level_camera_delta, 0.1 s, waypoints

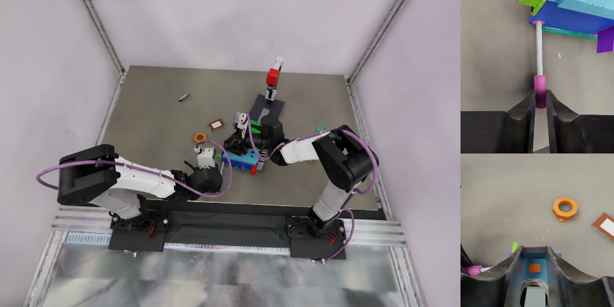R -4 769 467, -94 24 22, 23 4 97, 26. L -32 844 354, 37 65 66, 92 -34 -18, 13. Camera 869, 1 87 49, 100 -2 0

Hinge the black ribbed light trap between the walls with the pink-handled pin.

R499501497498499500498 L499498509500499500498
